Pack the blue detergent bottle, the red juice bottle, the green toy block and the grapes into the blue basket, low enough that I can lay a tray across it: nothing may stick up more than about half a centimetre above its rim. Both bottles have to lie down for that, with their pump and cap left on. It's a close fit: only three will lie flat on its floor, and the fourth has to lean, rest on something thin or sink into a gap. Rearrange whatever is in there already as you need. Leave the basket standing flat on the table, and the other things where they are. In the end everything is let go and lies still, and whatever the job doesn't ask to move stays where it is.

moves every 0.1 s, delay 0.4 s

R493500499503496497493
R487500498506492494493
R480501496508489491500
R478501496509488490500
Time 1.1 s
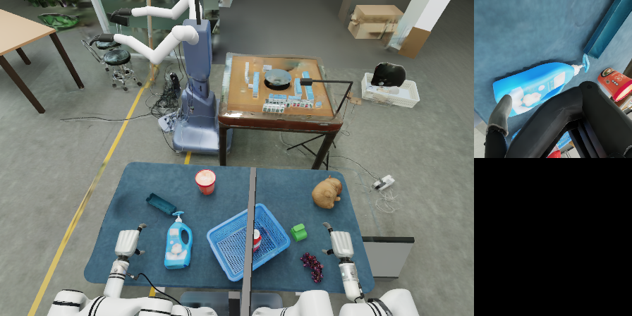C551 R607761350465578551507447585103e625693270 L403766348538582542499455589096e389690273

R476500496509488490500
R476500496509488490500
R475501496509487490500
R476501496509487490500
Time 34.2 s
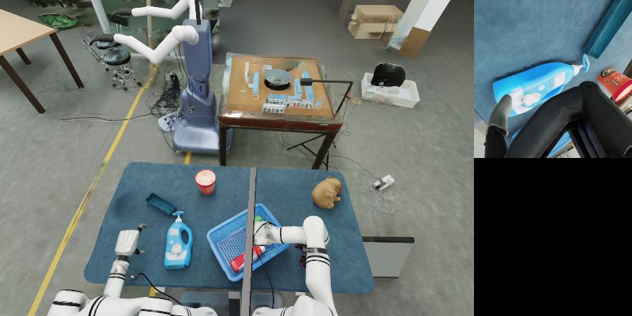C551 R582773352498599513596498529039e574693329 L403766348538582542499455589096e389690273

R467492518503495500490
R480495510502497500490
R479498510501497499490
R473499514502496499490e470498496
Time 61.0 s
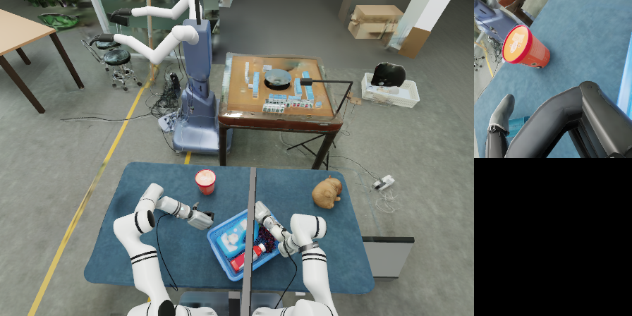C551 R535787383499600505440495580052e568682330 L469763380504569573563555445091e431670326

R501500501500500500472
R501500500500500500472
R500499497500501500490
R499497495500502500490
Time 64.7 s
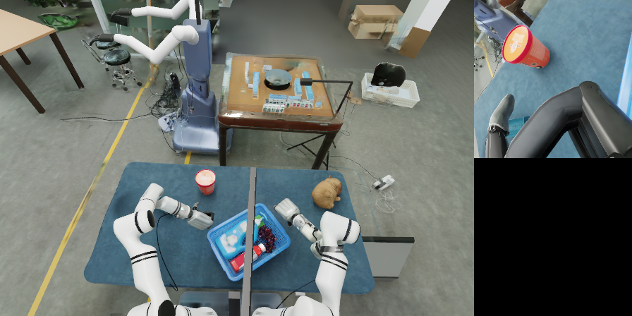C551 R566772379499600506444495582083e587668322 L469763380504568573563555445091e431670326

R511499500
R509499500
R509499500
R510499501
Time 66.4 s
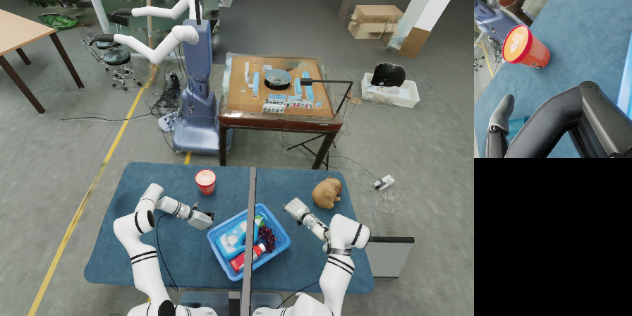C551 R576771379500600505443496582083e593667319 L469763380504568573563555445091e431670326

hold
hold
hold
hold
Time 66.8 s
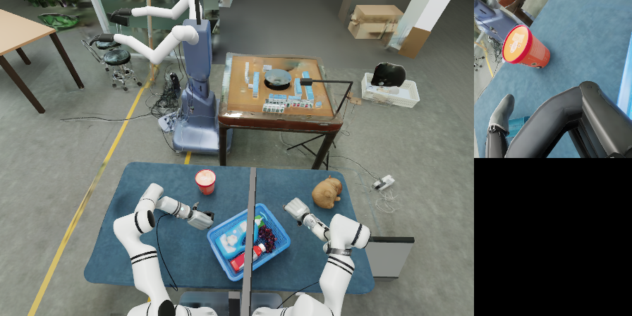C551 R577771379500600505443496582083e593667319 L469763380504568573563555445091e431670326

hold
hold
hold
hold
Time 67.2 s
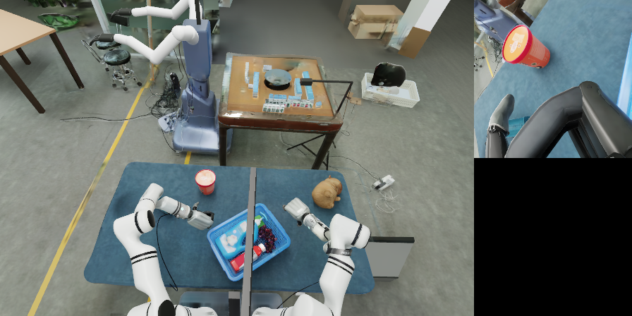C551 R577771379500600505443496582083e593667319 L469763380504568573563555445091e431670326

hold
hold
hold
hold
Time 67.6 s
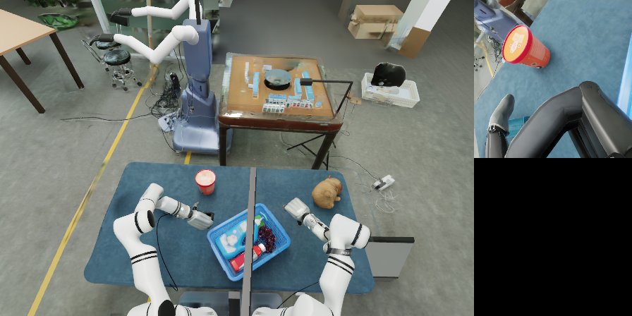C551 R577771379500600505443496582083e593667319 L469763380504568573563555445091e431670326

done
